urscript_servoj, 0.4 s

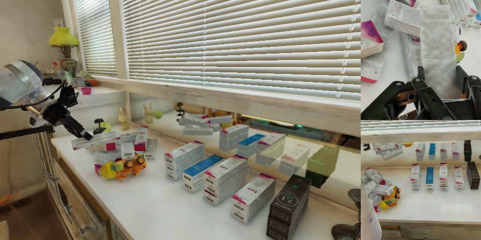R joints 23 11 32 -132 -60 109 -83, 411 266 123, 52 -57 -64, -22 -81 55, 45. Camera 215 -469 388, 63 72 -28, 75 -66 -2
servoj([0.3995, 0.2005, 0.5533, -2.3045, -1.0529, 1.9037, -1.4439])
rq_move(125)

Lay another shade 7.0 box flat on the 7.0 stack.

servoj([0.2938, 0.0255, 0.5283, -2.3483, -0.8422, 2.0273, -1.5843])
rq_move(241)
